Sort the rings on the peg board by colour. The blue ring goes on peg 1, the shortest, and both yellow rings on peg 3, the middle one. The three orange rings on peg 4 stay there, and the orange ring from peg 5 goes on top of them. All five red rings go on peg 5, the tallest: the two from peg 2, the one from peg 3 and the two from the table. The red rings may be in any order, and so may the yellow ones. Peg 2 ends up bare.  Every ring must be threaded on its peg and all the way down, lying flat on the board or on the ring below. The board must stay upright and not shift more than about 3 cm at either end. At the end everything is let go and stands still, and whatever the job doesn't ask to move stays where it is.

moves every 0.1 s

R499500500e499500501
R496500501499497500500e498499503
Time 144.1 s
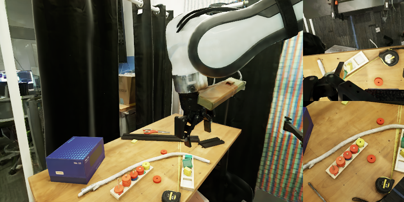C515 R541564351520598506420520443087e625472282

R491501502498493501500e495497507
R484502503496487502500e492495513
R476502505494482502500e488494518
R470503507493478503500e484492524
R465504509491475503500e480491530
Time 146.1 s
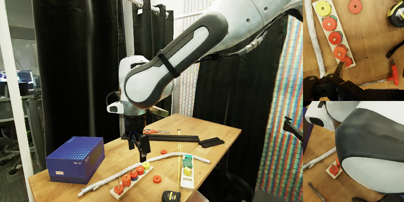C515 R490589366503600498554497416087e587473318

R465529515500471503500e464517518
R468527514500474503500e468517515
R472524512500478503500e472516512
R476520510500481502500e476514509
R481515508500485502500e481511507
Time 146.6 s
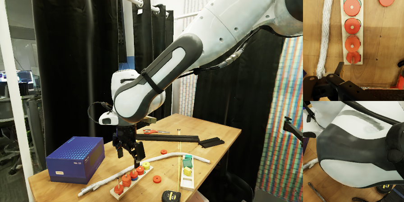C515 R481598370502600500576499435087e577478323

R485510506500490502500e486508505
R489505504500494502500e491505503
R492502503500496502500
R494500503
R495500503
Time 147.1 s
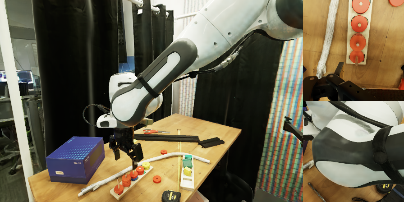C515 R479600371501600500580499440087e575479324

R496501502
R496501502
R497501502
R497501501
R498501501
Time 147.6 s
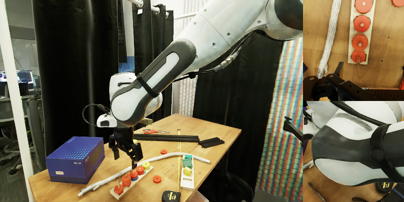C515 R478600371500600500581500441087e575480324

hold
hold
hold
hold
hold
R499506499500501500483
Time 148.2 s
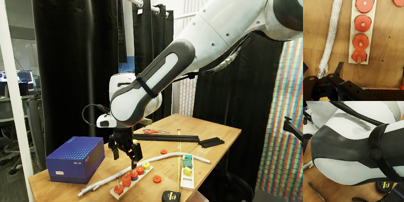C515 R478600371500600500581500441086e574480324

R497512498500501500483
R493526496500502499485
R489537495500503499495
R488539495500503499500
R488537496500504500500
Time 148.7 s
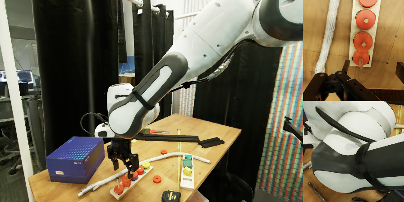C515 R475610370500600500581500442071e569484326

R488532498500505500500
R490526498500505500500
R491521498500505500500
R492516498500504500500
R493513498500504500500
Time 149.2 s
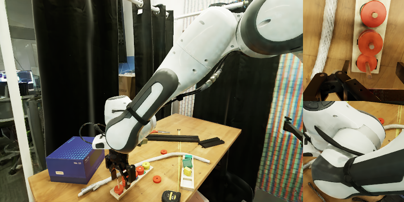C515 R472619369500600499580500440071e563488328

R495508499500504500500
R496507499500504500500
R496507498500504500500
R496508498500504500500
R496510498501504499500
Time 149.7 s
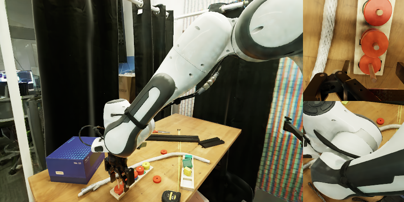C515 R471622369500600499580500439071e562490329

R496508498501503499500
R497506498501503500500
R498503499501503500500
R500501500500503500500
R500500500500503499500
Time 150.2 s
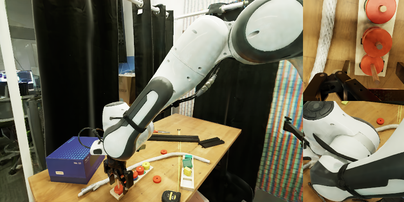C515 R470624369500600499579500439071e560491329

R500500500500503499500
hold
R501500499500502499480
R502500499500501499480
R501500499500500499460
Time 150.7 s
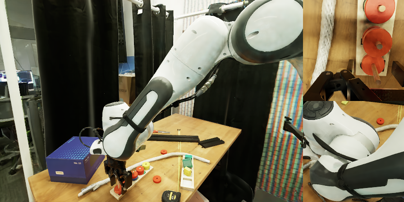C515 R470624369500600499577500437055e560492329

R501500499500499499466
R501499499500499499475
R501499499500499499484
R503495499500500499489
R504492498500500499489
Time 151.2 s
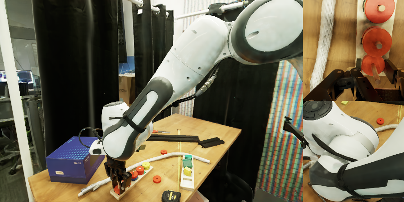C515 R470624369501600500578499437036e560491329

R504482499500500499489
R504472498
R504462498
R504457498
R505459498
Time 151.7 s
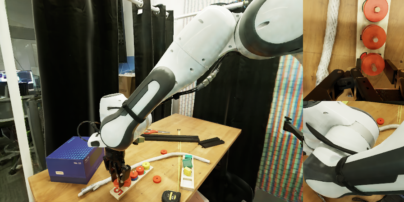C515 R470615369501600500578499437036e563489328

R505464498
R509475502501500502490
R513484507502500504490
R521492515503499507490
R526495521505499510490
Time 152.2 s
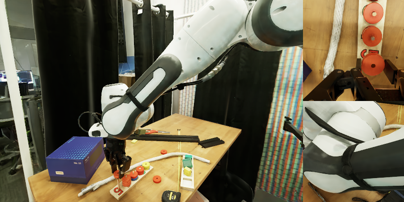C515 R471608371498600501577502436036e567485326

R525496520505498510490
R523497514504498508490
R518498507503497506490
R513503502502497505490
R510506500501497504490
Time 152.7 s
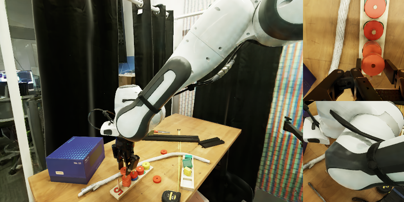C515 R476610376492600505576509436036e571483327

R508506500501497503490
R506506501501497503490
R504506502501497503490
R504508502501498503490
R503508502501498503490
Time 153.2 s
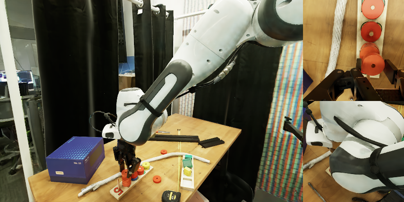C515 R477612376492600505576510436036e571483327

R503509503501498502490
R503509503501498502490
R502506503501498502490
R502504503501498503490
R502501503501498503490
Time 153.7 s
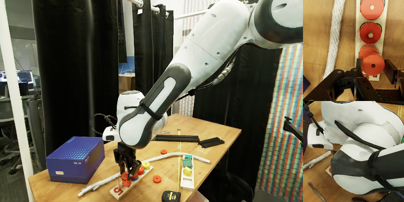C515 R477614375492600505576510436036e570484327

R502501503501498503490
R502501503501498502490
R503501503501498502490
R503501502
R504501501
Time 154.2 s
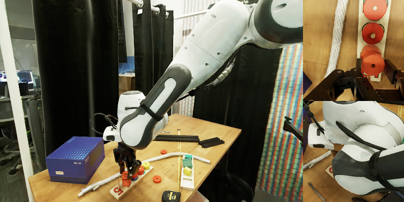C515 R476614376490599506577512438036e570484327

R504501500
R504501499
R503501498
R503501498
R503501498
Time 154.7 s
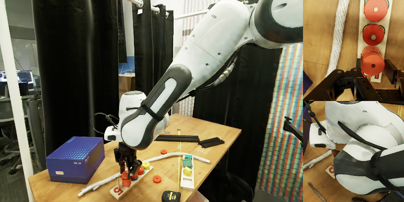C515 R477614377489599506577513438036e570484327

R500501500
R497502502
R495502503
R493502504
R493502505
R492502505
R491502506
R491502506
R491503506
R490503506
R493505505
R495507504
R496507503
R497508502498500497490
R498509501496500494490
R498509501496500494490
R498509501497500494490
R497510502498500496490
R497510502498500497490
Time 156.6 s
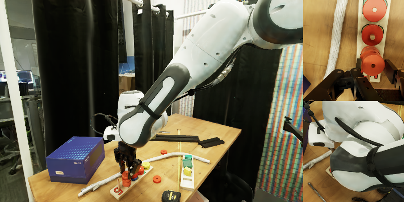C515 R477614377492600504578509438036e569484328

R497509502498500497490
R497509502498500497490
R497509502498500497490
R497509502498500497490
R496506502498500497490
R495502502498500497490
R493502504499500497490
R490502505
R489502506
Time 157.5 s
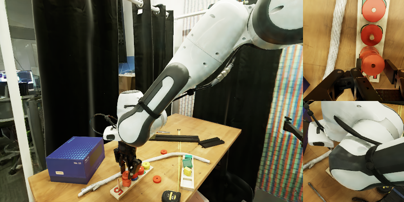C515 R477614376493600504578508437036e569484328

R488502506
R487503506
R487503506
R486503507
R487504506
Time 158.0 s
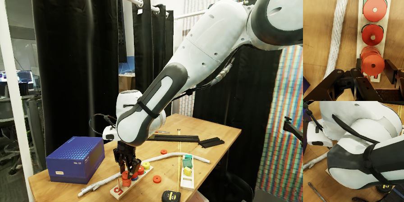C515 R477614377493600503578507437036e569485328

R490505505
R493506503
R495505502
R495503502499500498490
R496502501499500497490
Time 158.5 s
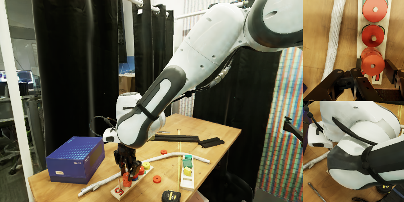C515 R477616376494600503578506437036e568485329

R496502501499500497490
R496502501499500497490
R496502502
R495502502
R495502502
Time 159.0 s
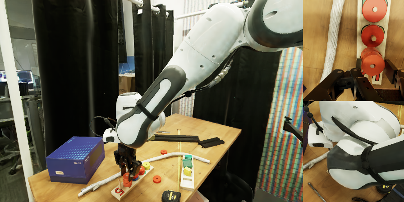C515 R478617376495600502578505437036e568485329

R495502502
R495502502
R495502502
R495501502
R495501502
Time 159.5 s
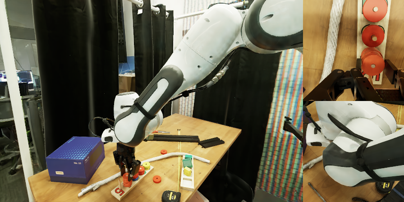C515 R477617376498600501578503437036e567486329

R496501502
R497501502
R497501501
R497498501501500501514
R497495501501500501512
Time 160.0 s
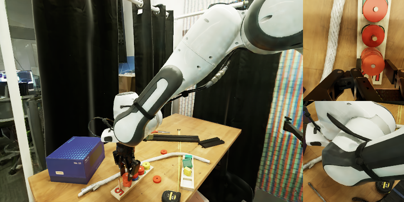C515 R477617377498600501578502437040e567486329

R498493501501500501534
R498491501501500501527
R501493504501500501522
R505496507500500500518
R510501512500499499509
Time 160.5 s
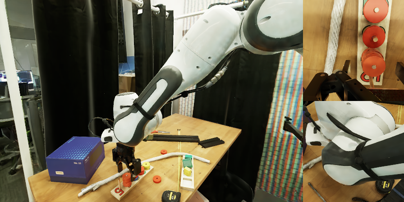C515 R477617377498600501578502437070e566487330

R513504514
R513504515
R511503513500498500500
R508501510
R505499507
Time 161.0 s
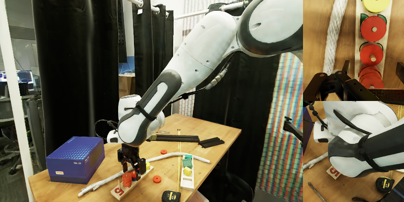C515 R482621382500600500578500438071e566488332

R504498506
R504498506500499501500
R505498507
R505498507
R503497506
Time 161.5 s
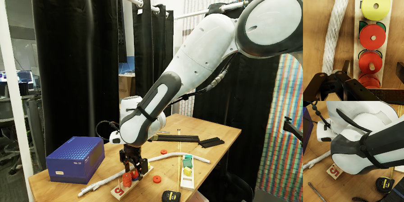C515 R484623383501600499579499438071e566489333

R501495504
R499494502
R499493502
R498493502
R499493502
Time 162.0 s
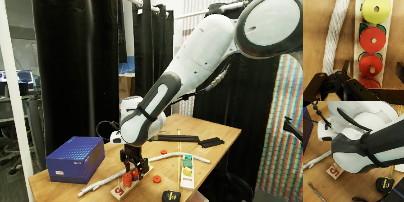C515 R484623384501600499579499439071e566489333

R499494501
R500495500
R500496498
R501498497
R502499496
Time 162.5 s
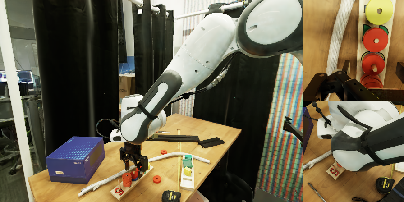C515 R483621385500600500579500439071e567488333

R502501496
R502501497
R501501498
hold
hold
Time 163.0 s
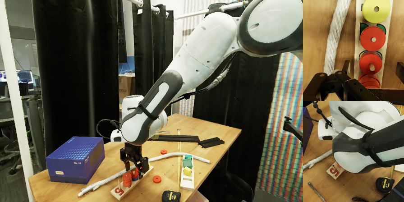C515 R484621384500600500579500439071e567488333

hold
hold
R500500500500500499480
R500500500500500499480
R500500500500500499460
R500500500500499499466
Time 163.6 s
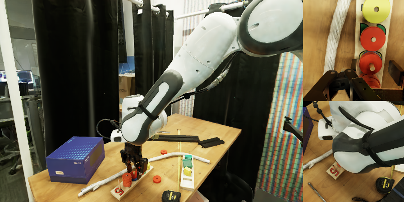C515 R484621384500600500579500439046e567488333

R500500500500500499475
R500499500500500499484
R501496500500500499489
R503493499499500498489
R503483499499500498489
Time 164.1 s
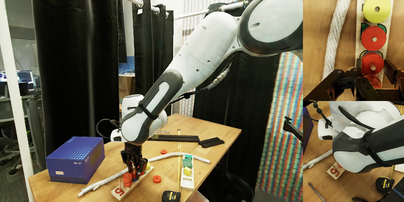C515 R484621384500600500579500439036e568487333

R502474499
R501467500
R501464500
R496470493501500501490
R490476486502500502490
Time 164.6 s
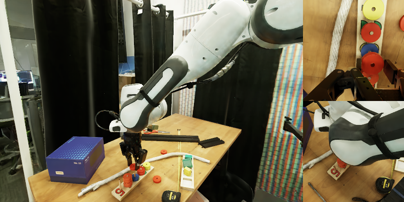C515 R483610383499600500579500439036e571483330

R483487474502500504490
R480495466503501505490
R478499465503503506490
R485501476503503505490
R488501482503503504490
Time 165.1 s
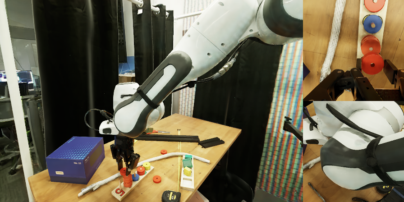C515 R475607372494600501580506441036e572482326

R490500487503503504490
R490499487503503504490
R492499489503503504490
R495502492503503503490
R498505496502503502490
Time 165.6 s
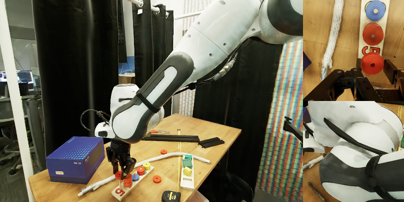C515 R472607368490599503580510440036e572482324

R500508499502503501490
R500510500502503501490
R499511501502502501490
R498512501502502501490
R497513502
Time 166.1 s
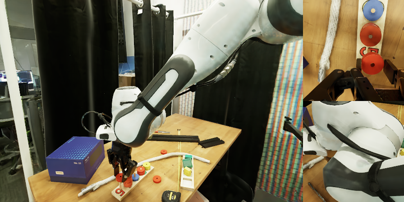C515 R473609367489599503579510440036e571482324

R496511502
R496509502
R496506502
R496505502
R496505502
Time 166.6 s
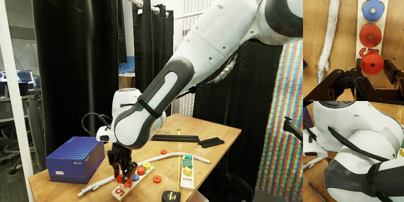C515 R473611367489599503579510440036e571482325

R496505502
R497505502
R498504501
R499503501
R499503501
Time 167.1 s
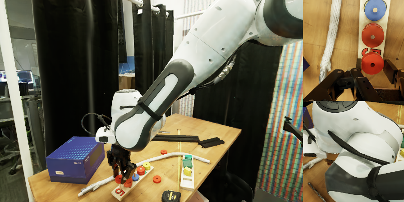C515 R472611368488599505578512439036e570483325

R500503501
R500502501
hold
R499497502
R499496501
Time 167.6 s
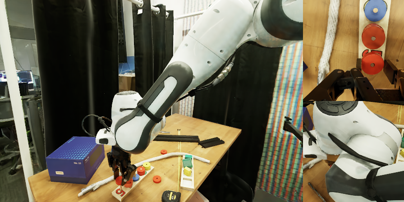C515 R472613368489599505578512439036e569483325

R499496501
R499496501
R500497501
R500498500
R501498499
R501499499
R502499499
R502499499
R502499499
R502499499
R502502499499500498490
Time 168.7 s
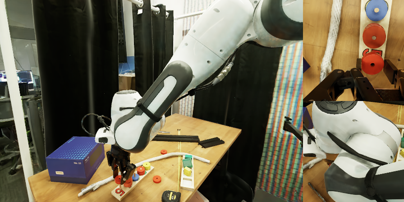C515 R472612368489599505578512439036e569483325

R502506499
R502510499499500497490
R501513499499500496490
R501515500498500496490
R500518500498500496490
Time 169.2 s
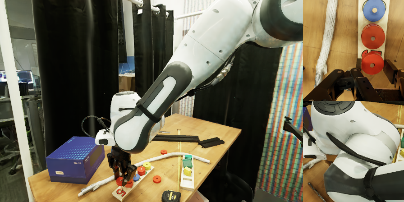C515 R473614367492600504579509439036e569484325

R498519501498500496490
R497519502498500496490
R496519502498500496490
R496519503498500496490
R495515503499500497490
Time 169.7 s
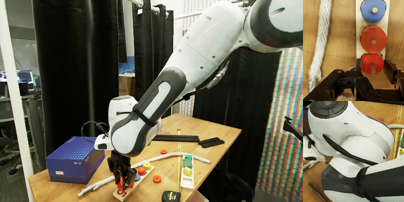C515 R474618367496600502579504439036e566486326

R495514503
R495514502499500498490
R496513502
R496514502499500497490
R496515502498500497490
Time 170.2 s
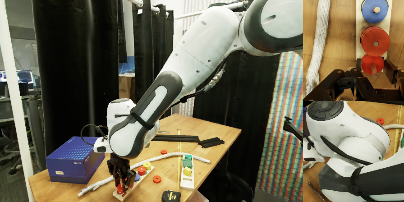C515 R474621367498600501579502439036e564488327

R496514502498500497490
R496512502
R496510502
R497508501
R497507501
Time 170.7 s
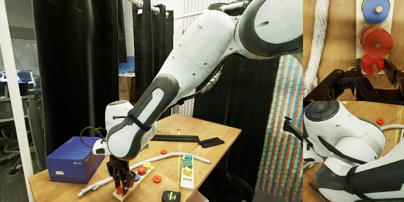C515 R473623367500600500579500439036e563489328

R497506501
R498505501
R498503501
R499502500
R500502500
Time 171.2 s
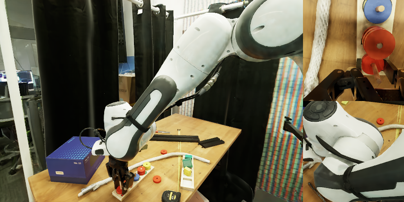C515 R472624368500600500579500439036e562490329

R500502500
R500502500
R500500500500500500514
R500497500500500500512
R500496500500500500534
R500494500500500500527
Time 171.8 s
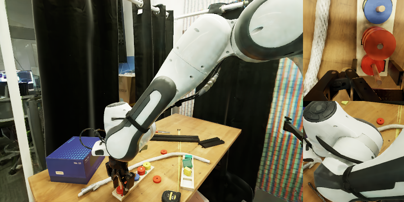C515 R472624368501600500579499439051e561490329

R504493504500500500522
R507493508500500500518
R516492519500500500509
R524492529
R522492525
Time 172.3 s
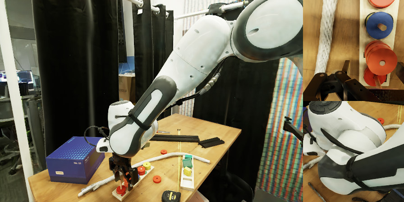C515 R475624374501600500578499438071e562490331

R526491526500498500500
R527490524500497501500
R527490522499497501500
R527489520499497501500
R524488516
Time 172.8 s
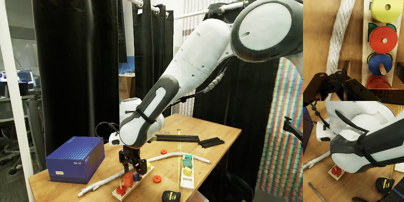C515 R483625386501600500579499439071e565490335

R521487511
R517487506
R515487503
R514488501
R512488498
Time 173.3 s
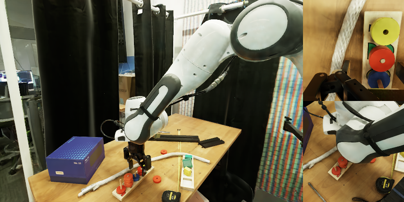C515 R487624391501600500579499439071e566490337

R512488498
R512488498
R513488500
R513488500
R511488498
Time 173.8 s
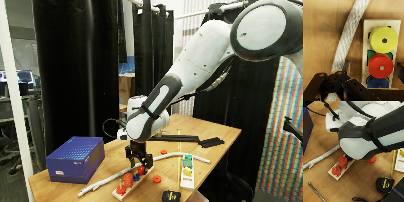C515 R488624394501600500579499439071e567490337

R510488495
R508488493
R508488492
R507488492
R507488492
R507489493
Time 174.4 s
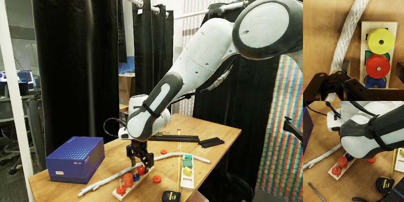C515 R490623393500600500580500440071e568489337

R505492495
R503496496
R501500498
hold
R498503501
